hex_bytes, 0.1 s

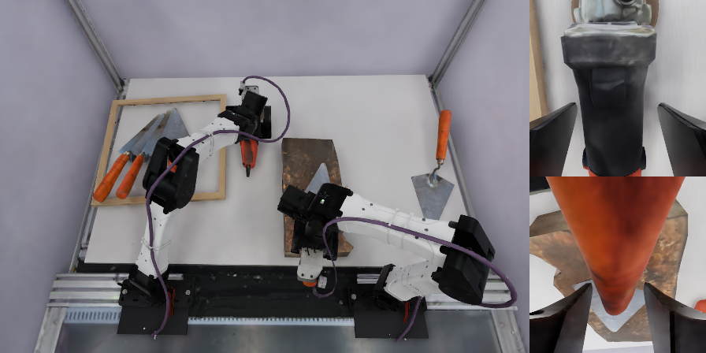R 99 850 283, -3 100 -3, -98 -3 17, 55. L -77 923 656, 0 74 68, 100 0 -1, 87. Camera 964, -3 88 47, 100 3 0

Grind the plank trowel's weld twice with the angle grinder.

7FE8097FB7F58037FD61F8008008007FF8077FC000
